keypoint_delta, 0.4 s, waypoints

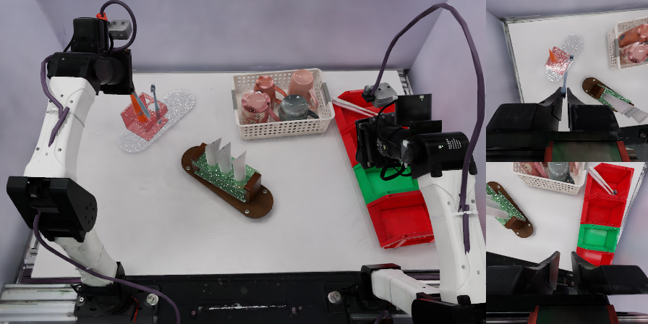R 269 676 428, -17 76 63, 96 0 27, 24. L -280 672 617, 8 73 68, 100 -4 -7, 11. Camera 946, 0 86 52, 100 0 0

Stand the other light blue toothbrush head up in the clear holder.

R500500500504500501496500499 L492503507476500504498498501
